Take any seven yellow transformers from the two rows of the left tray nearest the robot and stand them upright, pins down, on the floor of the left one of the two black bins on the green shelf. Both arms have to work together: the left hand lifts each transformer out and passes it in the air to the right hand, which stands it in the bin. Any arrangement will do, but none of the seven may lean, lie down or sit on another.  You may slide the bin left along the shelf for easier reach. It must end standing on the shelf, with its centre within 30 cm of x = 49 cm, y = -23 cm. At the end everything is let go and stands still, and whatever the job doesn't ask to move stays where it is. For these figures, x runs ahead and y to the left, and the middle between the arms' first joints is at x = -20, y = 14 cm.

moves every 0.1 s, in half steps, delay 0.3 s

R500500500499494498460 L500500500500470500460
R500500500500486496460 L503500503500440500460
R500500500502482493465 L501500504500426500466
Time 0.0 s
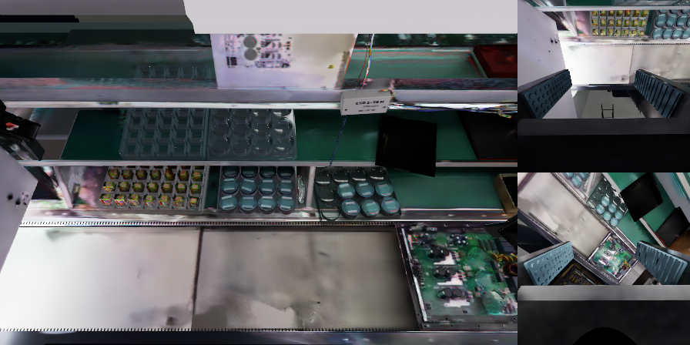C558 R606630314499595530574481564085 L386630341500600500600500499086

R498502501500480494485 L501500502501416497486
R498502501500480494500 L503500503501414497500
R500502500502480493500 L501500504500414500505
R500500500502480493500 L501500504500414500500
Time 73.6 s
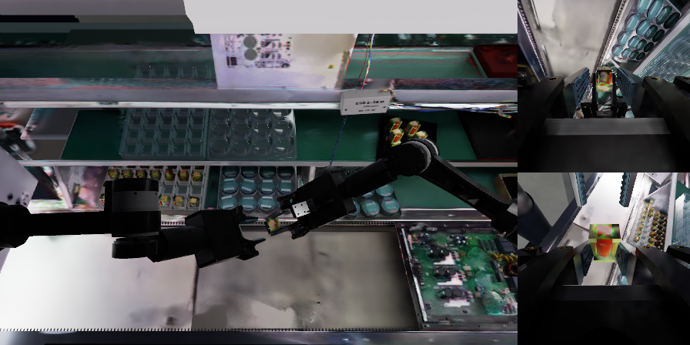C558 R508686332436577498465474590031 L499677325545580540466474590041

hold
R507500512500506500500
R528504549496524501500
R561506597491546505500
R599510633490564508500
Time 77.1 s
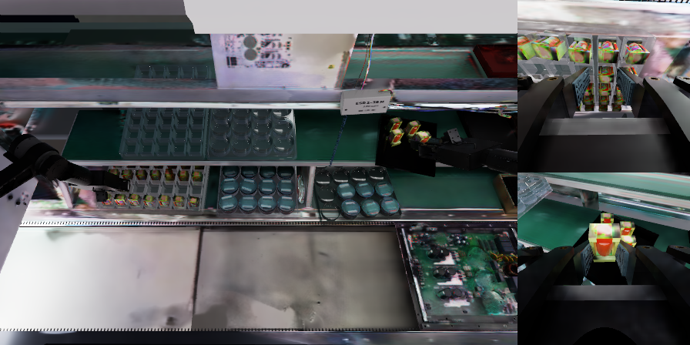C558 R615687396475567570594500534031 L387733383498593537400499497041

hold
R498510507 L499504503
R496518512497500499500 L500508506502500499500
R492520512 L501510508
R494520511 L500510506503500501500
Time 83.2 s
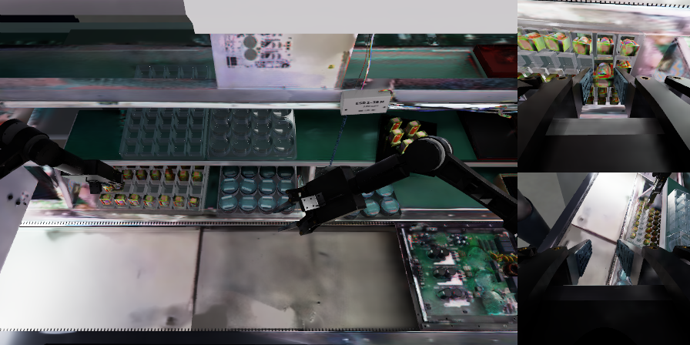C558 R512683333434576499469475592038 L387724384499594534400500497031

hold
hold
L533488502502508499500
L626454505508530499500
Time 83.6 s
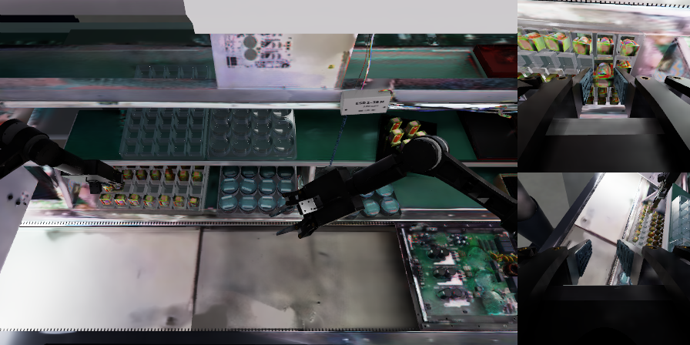C558 R511683332435576497466474591038 L387724384499594534400500497031

L736414495516556498500
L813382456523576500500
L691426462515548499500
L695424427518554502500
L777394357528584506500
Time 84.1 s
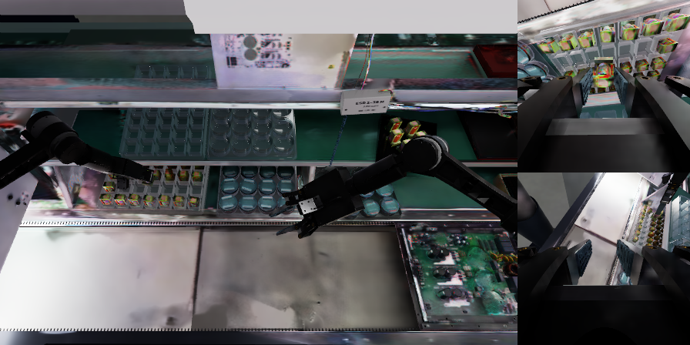C558 R511683332435576497466474591038 L422711382511591540404499527031

L684434393517556504500
L643450381517550506500
L672442324525570510500
L645460320521564509500
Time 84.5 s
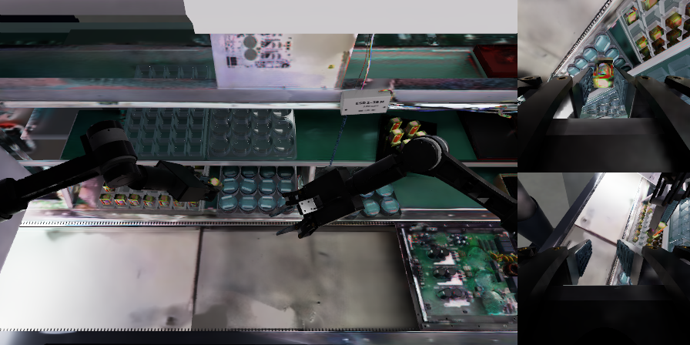C558 R511683332435576497466474591038 L472693362530585544428491568031

L575482389513538506500
L525494458505514502500
L502498495
hold
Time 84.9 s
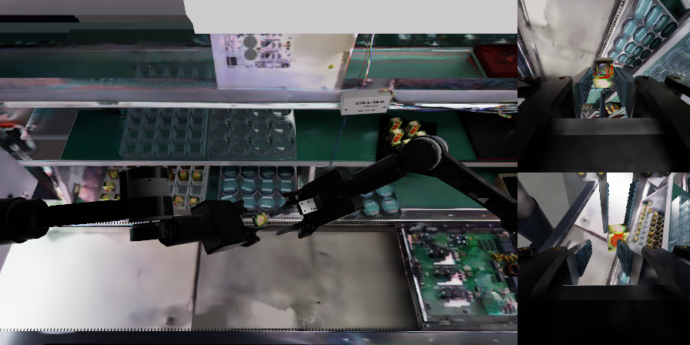C558 R511683332435576497466474591038 L501684331543581540463476590031

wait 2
R493506498502500499509
R486512497504498500509
R484516498503498501507
R484518498
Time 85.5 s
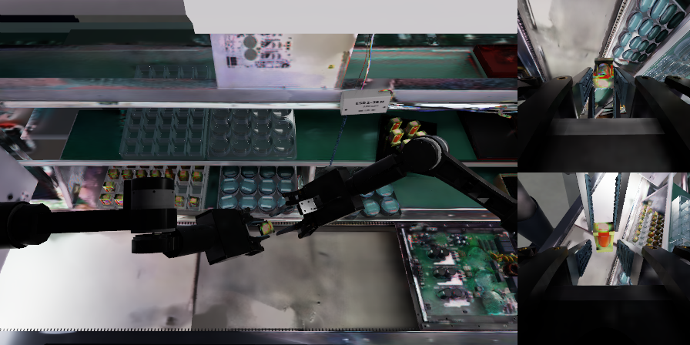C558 R511683332435576497466474590039 L503683328544581540466474590031

R484518498
R485518499
R491510499
R493508498
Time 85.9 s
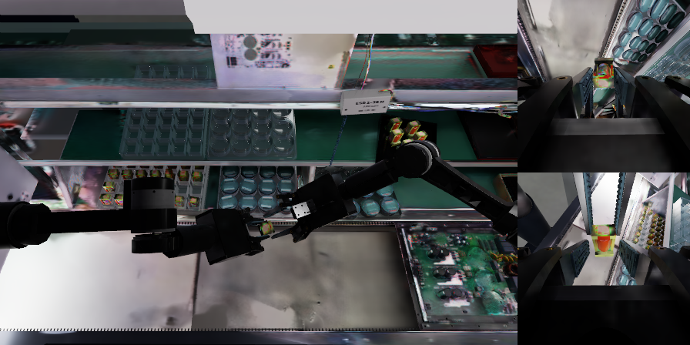C558 R507686331434575498465472590045 L503683328544581540466474590031

R491512499
R491510499
R494506500
R498504501500500500483
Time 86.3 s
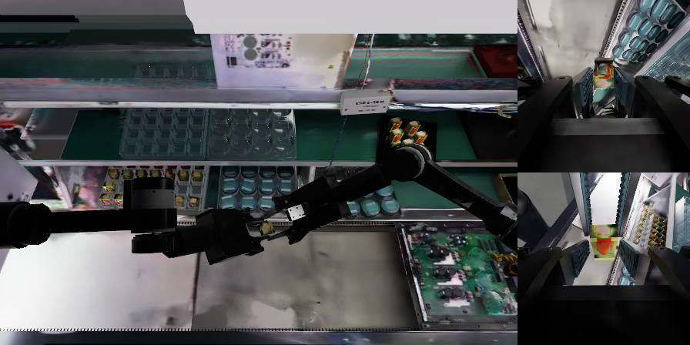C558 R505688331434575498465472589045 L503683328544581540466474590031

R500502500500500500483
R500500500500500500489
hold
hold
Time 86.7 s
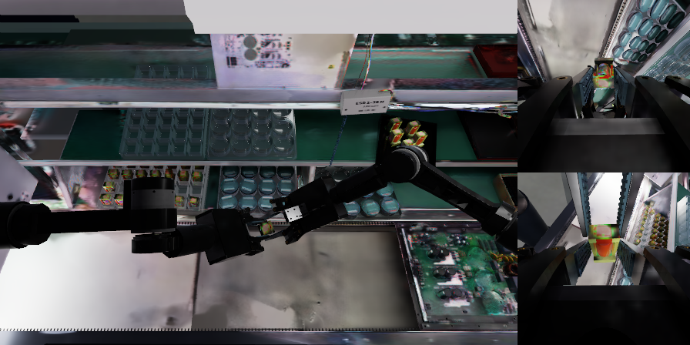C558 R504689331434575498465472589035 L502683328544581540466474591031

hold
L499500498500500500513
L499500498500500500513
R503496501 L497494497500500500510
R506492500 L493488494
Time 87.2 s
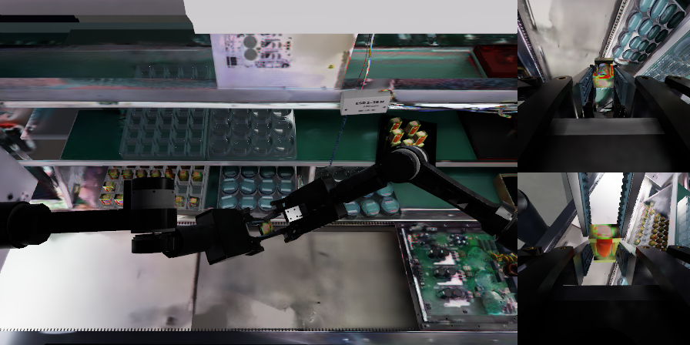C558 R504689331434575498465472589031 L502683328544581540466474590032

R513486499 L490482491
R515482501 L490480491
R516480502 L488480492
R517480500 L487480490
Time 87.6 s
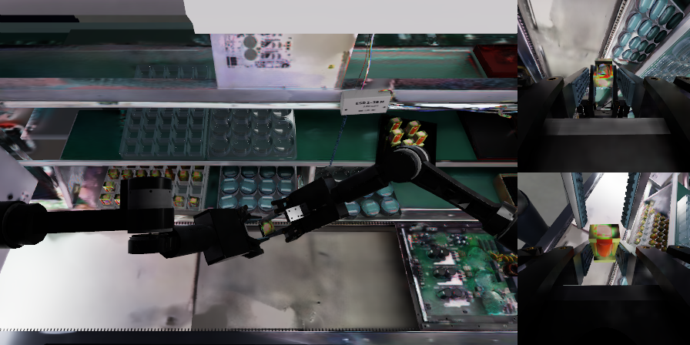C558 R505689331434576498465473590031 L502681327544581540466474590042

R511490500 L493488494
R503498501
hold
hold
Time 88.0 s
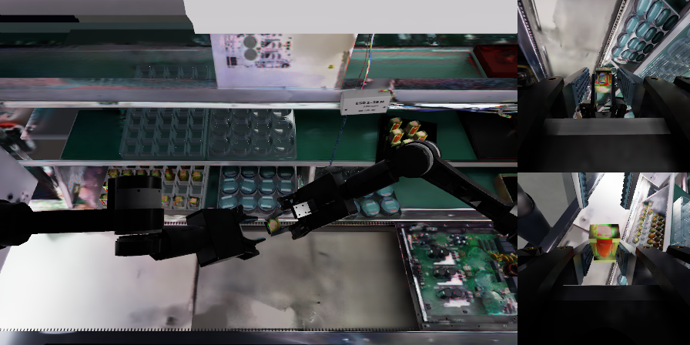C558 R508685332435576498465473590031 L499677325544581540466474590042

R505500509499504498500
R519504531497516499500
R538508560494532500500
R561512586492546501500
R583512603491558504500
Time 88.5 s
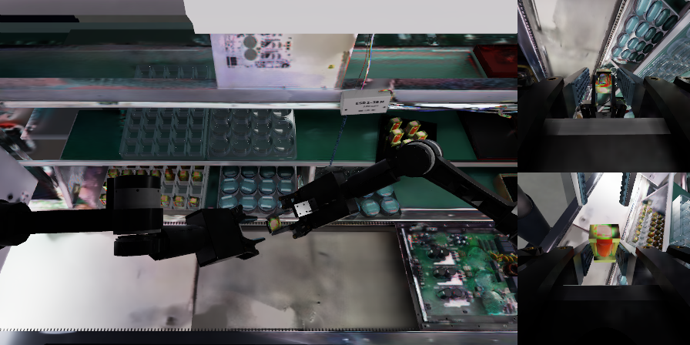C558 R509685333435576499468473591031 L499677325544581540466474590042

R607514615491566505500
R630514619492572507500
R650512616491576510500
R666508607492574512500
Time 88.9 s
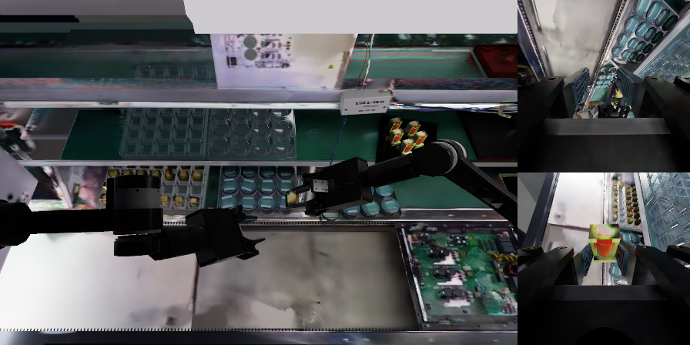C558 R524687353437575519506480598031 L499677325544581540466474590042

R674506596494572513500
R676502578497570514500
R669498561501562513500
R653494546502554512500
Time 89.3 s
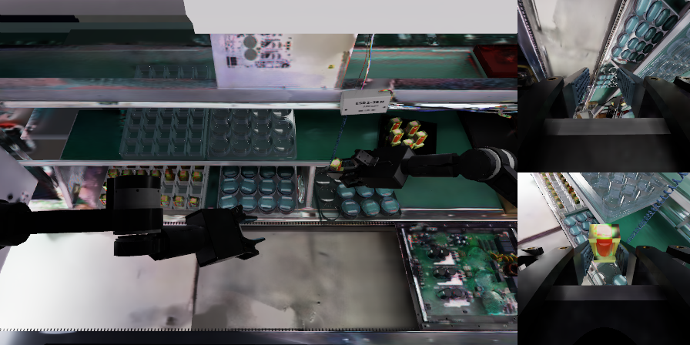C558 R557689377450572547560490580031 L499677325544581540466474590042

R627494530502544510500
R597494518501532508500
R557496508501518504500
R520500501
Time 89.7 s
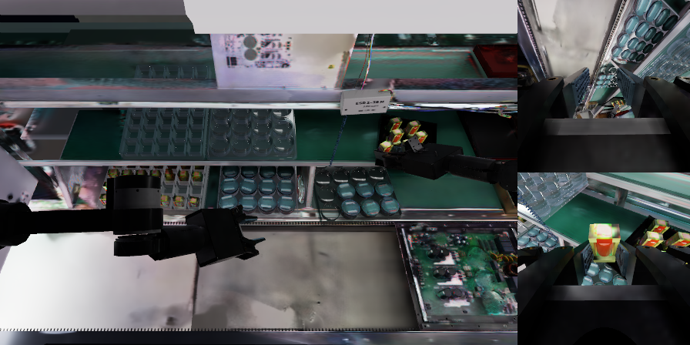C558 R591688390468568566589498545031 L499677325544581540466474590042

R504500500
hold
hold
hold
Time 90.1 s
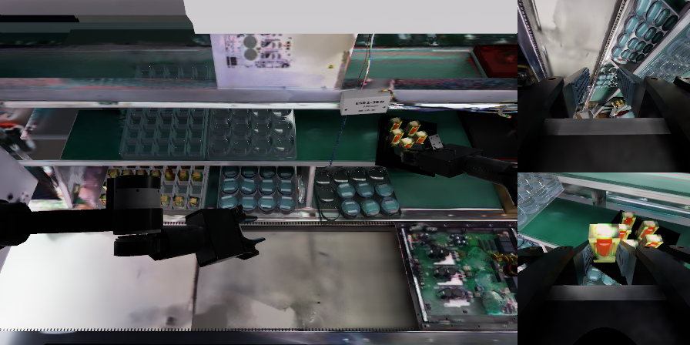C558 R602687392475567570594500534031 L499677325544581540466474590042

L489502526497492499500
L452510593489472494500
L393532672477446490500
L314572722468422489500
L228624723462408491500
L323586620477446496500
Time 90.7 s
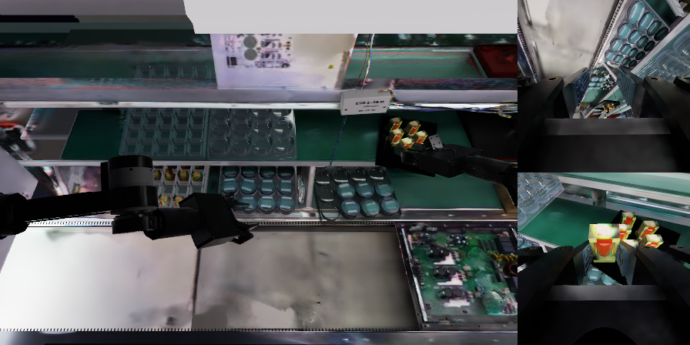C558 R602687392475567570594500534031 L491679340540582541452481585042

L286608585477444500500
L168668583467420502500
L269612540480448503500
L299598496482458505500
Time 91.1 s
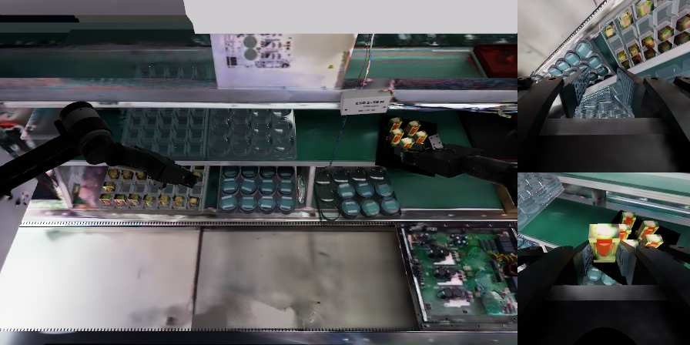C558 R602687392475567570594500534031 L447699376523589539414500551042

L251618478478448509500
L304586471484460508500
L432530485494486502500
L489504498
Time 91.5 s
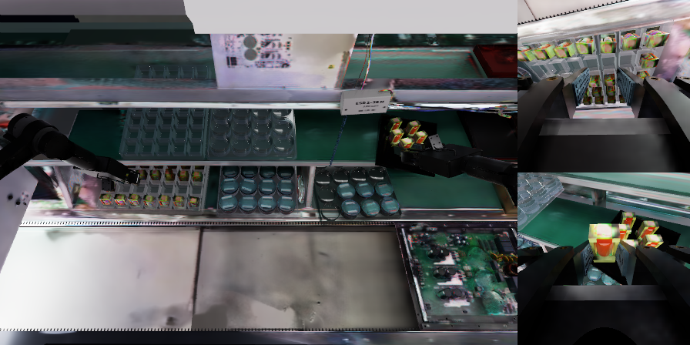C558 R602687392475567570594500534031 L391726383505596529400502509042

hold
hold
hold
R496508506 L498504507503500501500
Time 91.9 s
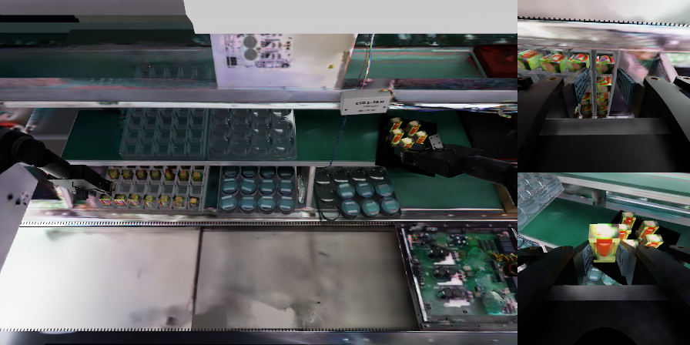C558 R602687392475567570594500534031 L374734379499597524400500497042

R494516513 L501508513506500500500
R492520514497500499500 L501510515506500500500
R494520513 L499510515504500500500
R494520511 L499510515504500500500
R495522510 L501512513504500500500
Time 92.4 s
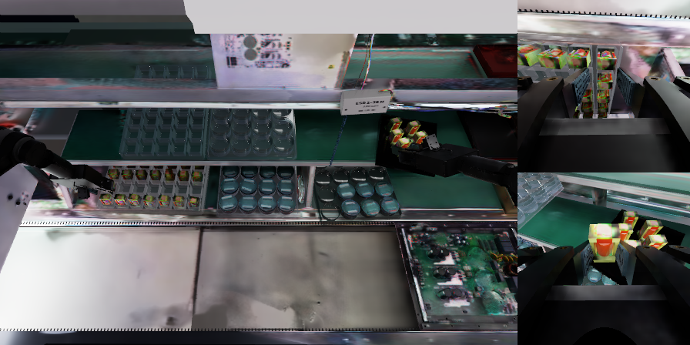C558 R601690393475567570594500533031 L375734382499596527400500498042

R495522510 L501512513
R495522508 L501512513504500500500
R497524508 L501512513
R497524508 L500514511
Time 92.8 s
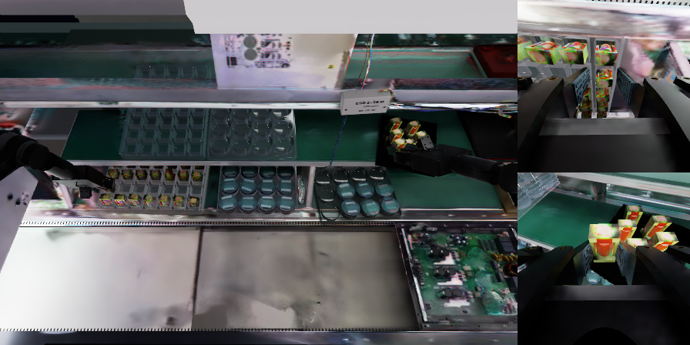C558 R600694396475568569594500533031 L374736385499595530400500497042

R498520505 L500514511
R497516503 L499514509
R499514503 L500510506
R498510501 L502508506
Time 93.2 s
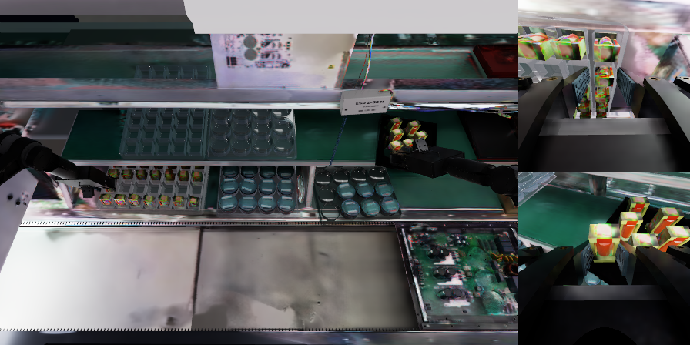C558 R600699397475568569594500533031 L374739387498595532400499497042

R498506501 L501506504
R500504500 L501504502
R500502500500500500510 L501502502502500499488
R500502500500500500510 L500502500502500499488
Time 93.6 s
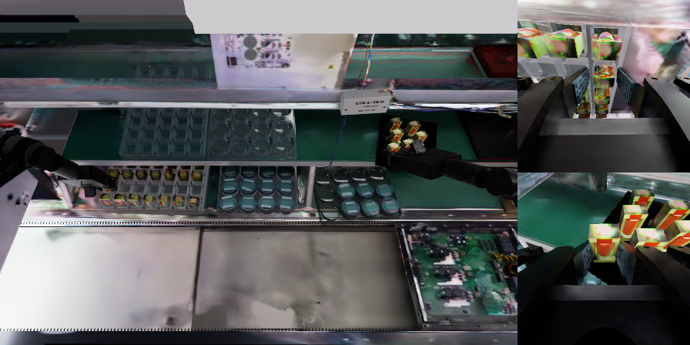C558 R600701398475568569594500534031 L374741389498595532400499497042

R500500500500500500508 L502500499500500500491
hold
hold
hold
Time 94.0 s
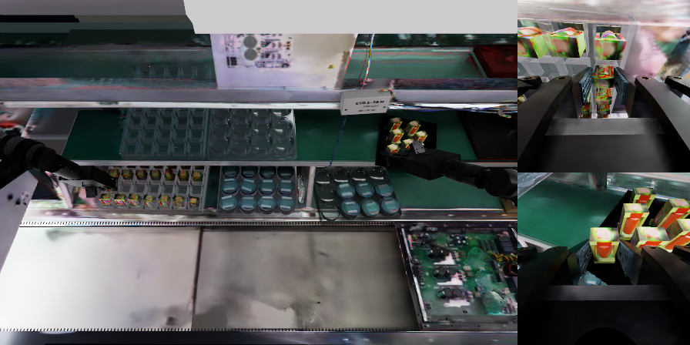C558 R600702398475568569594500533038 L375742389499595532400500497032

hold
R501498497 L500496500
R502494495 L500490500
R504492494 L500482500
R502492493 L498476501
R503492492 L500474500
R504492494 L500474500
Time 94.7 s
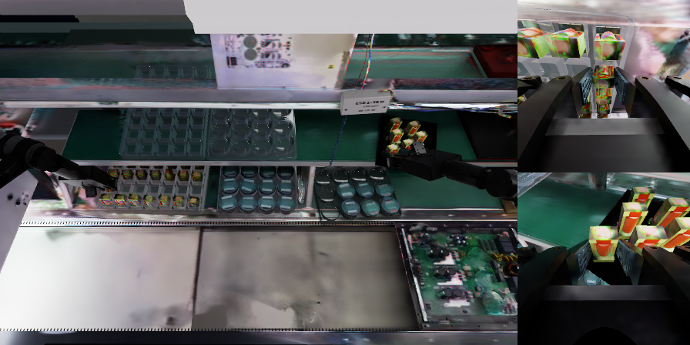C558 R600702397476568569594500533038 L375741389499595532400500497032

R504492494 L500474500
R502492493 L500474500
R502492493 L499474498
R502492493 L499474496
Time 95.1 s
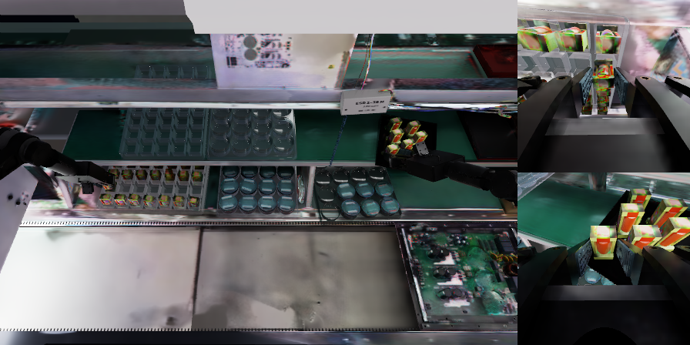C558 R601700395476568569594500533038 L375735389499595532400500497032

R503496497 L499484498
R503496497 L500488496
R502494495 L501486491
R500496496 L501486491498500501500
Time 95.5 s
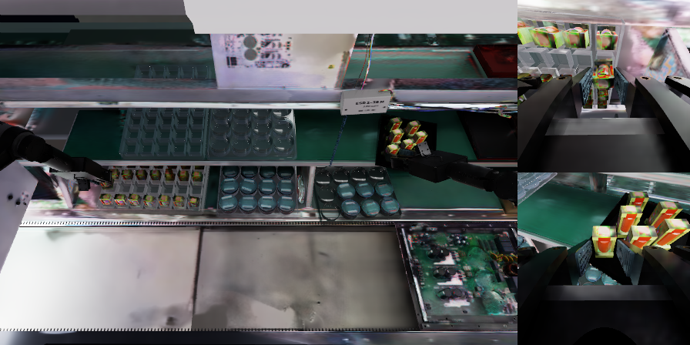C558 R601699394475568569594500533038 L375730388499595532400500497032

R503490492 L499484487494500500500
R506484487 L500484483493500498500
R507484484 L501484480493500498500
R507484484 L501484480492500501500
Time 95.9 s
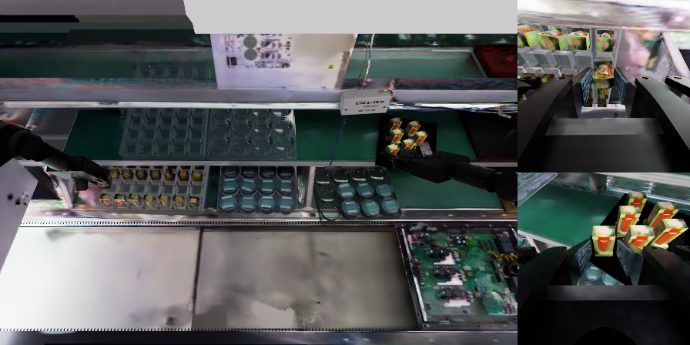C558 R601698393475568569594500533038 L375727386499595531400499497032

R508484486 L501482480492500501500
R508484486 L499482481491500499500
R503490492 L500490489
R501496497
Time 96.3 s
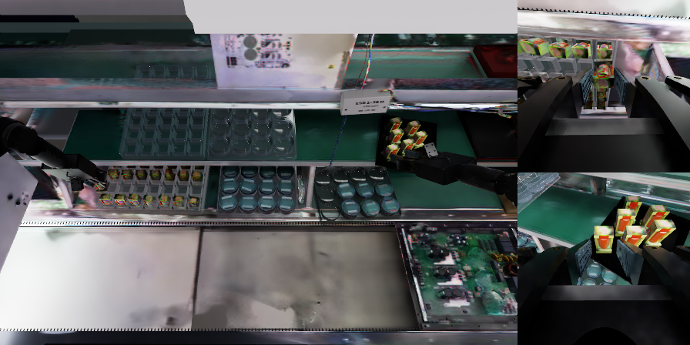C558 R603694390475568569594500533038 L374724382499597525400499497032

hold
hold
hold
R489500500500496500500
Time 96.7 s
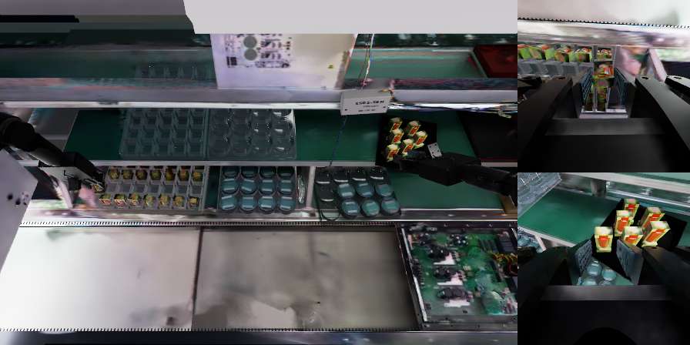C558 R603693388475568569594500533038 L374722380499598522400500497032

R459502494499486496500
R420502486498472494500
R384498476497460493500
R357496463498450490500
R339492451501440487500
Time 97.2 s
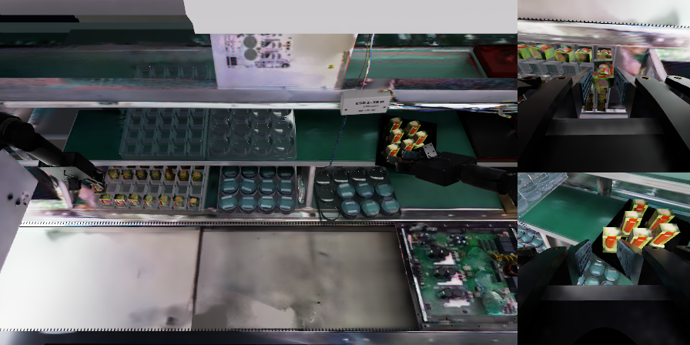C558 R600693388473569568593499537038 L374722380499598522400500497032

R328488433502434489500
R326482415505428490500
R335478401506424489500
R349476391507424491500
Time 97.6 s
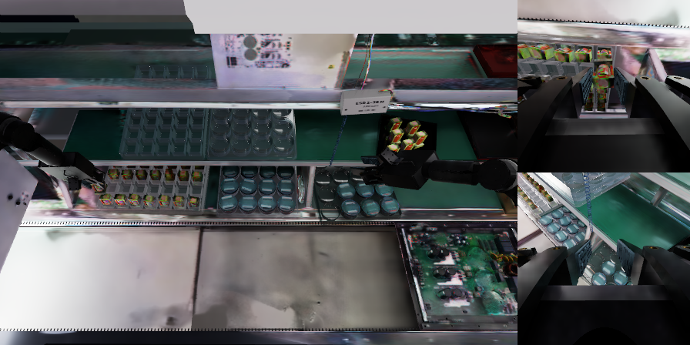C558 R566692378454573551566491574038 L374722380499598522400500497032

R364474387510428494500
R386476388511432496500
R409478393509440496500
R432480408507450497500
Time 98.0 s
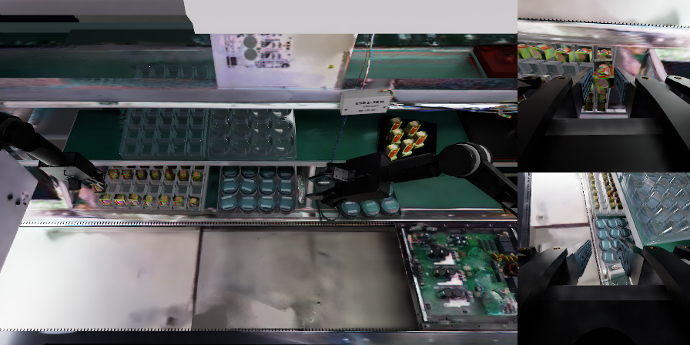C558 R531687356438575523514482597038 L374722380499598522400500497032

R454484432506464500500
R475492463503480501500
R492498486500492500500
hold
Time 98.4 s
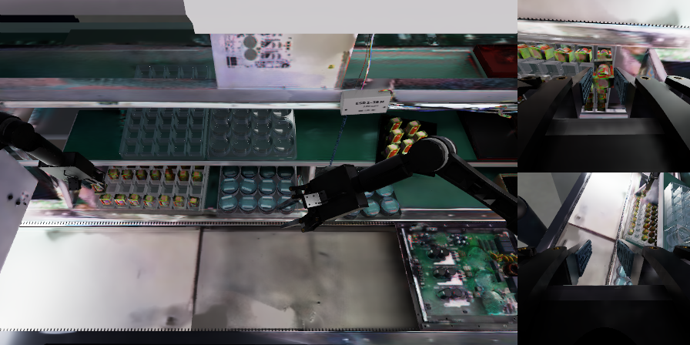C558 R513683335435576501472475593038 L374722380499598522400500497032

hold
hold
hold
L526492505502506499500
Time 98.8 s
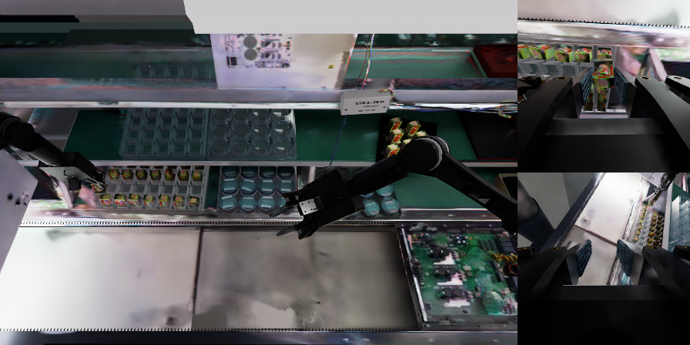C558 R511682331435576497466475591038 L374722380499598522400500497032

L598470516508522499500
L687440518515540499500
L758416503518558497500
L801398469523570500500
L820392423527578503500
L683440442516546502500
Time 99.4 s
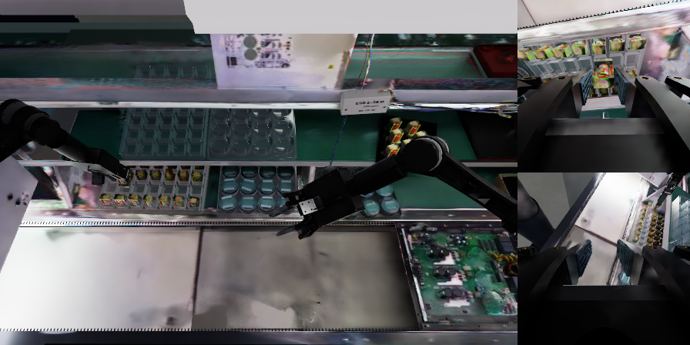C558 R511682331435576497466474591038 L403713383505596528402500519032

L669446415516546502500
L727430356524568506500
L727438316526574507500
L666462324523564508500
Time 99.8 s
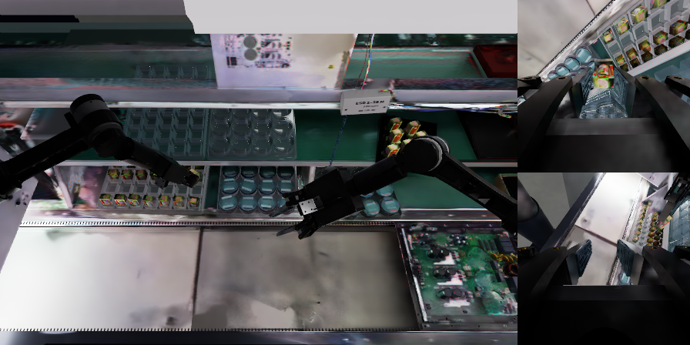C558 R511682331435576497466474591038 L457695371520591537420493560032

L609480359516548507500
L559492415510528505500
L520498469505510502500
L504500494
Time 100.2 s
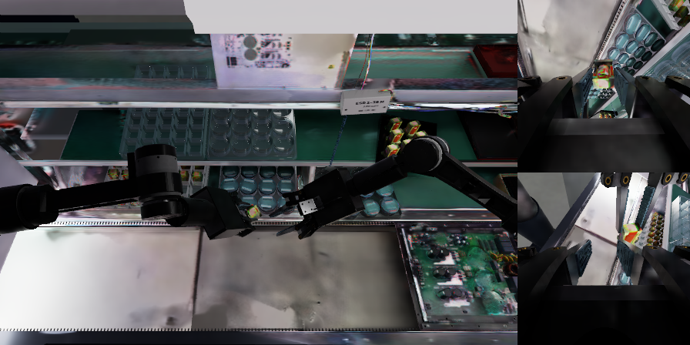C558 R511682331435576497466474591038 L497684335534586539458477588032

hold
hold
hold
R492508501502500499509
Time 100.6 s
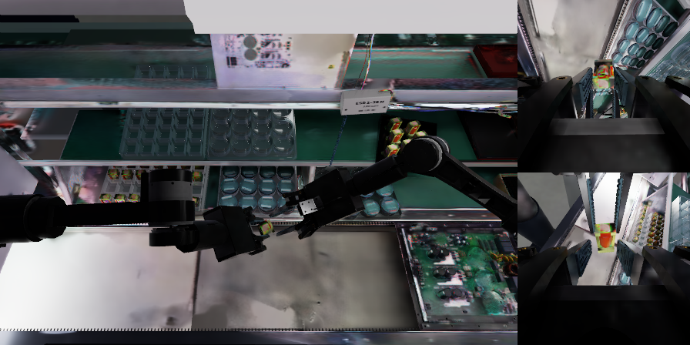C558 R511682331435576497466474591039 L502683328536585539466473590032

R484516502506500498509
R484518502504498499507
R483520500
R483520500
R484518498
R491512499
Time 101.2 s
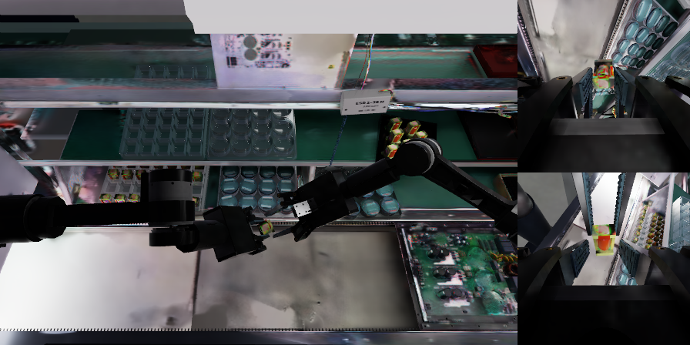C558 R508685332435576498465472590046 L502683328536585539466473590032

R493510498
R491512499
R491510499
R494506500
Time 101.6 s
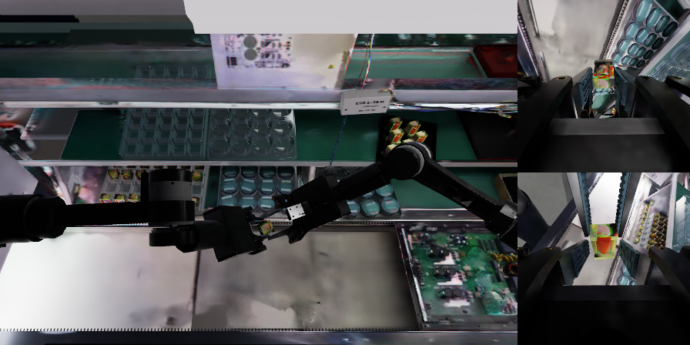C558 R505688332435576498465472589046 L502683328536585539466473590032

R498504501500500500483
R500502500500500500483
R500500500500502500489
hold
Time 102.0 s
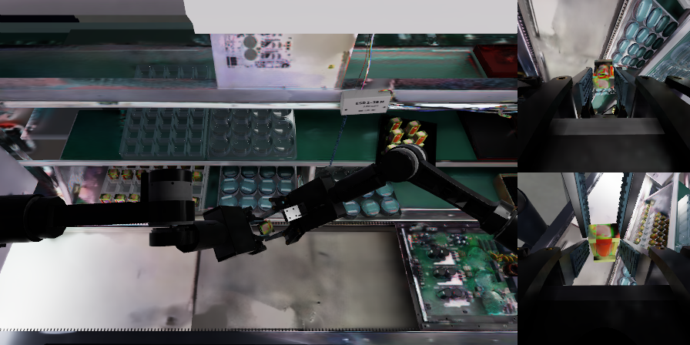C558 R504690332435576498465472589043 L502683328536585539466473590032

hold
hold
L498500501500500500512
L497498499500500500512
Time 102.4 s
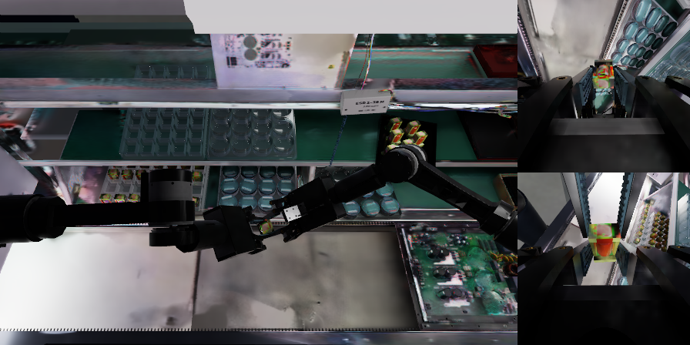C558 R504690332435576498465472590032 L502683329536585539466473590032

R502496499 L497492497500500500510
R504492500 L496488495
R511486500 L493484492
R515482501 L490480491
R518480502 L490478491
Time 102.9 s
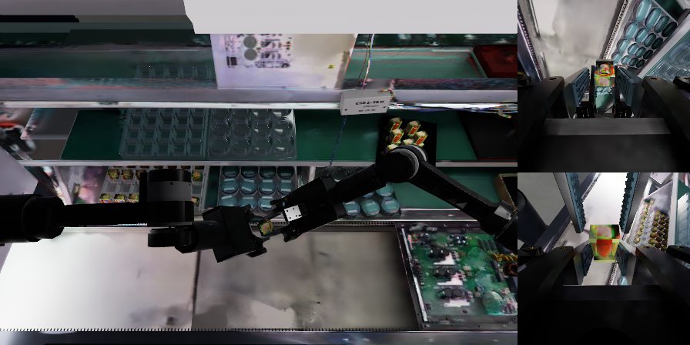C558 R504690332435576499466472590031 L502682328536585539466473590041

R517480500 L490478491
R509488501 L494486496
L498496501
hold
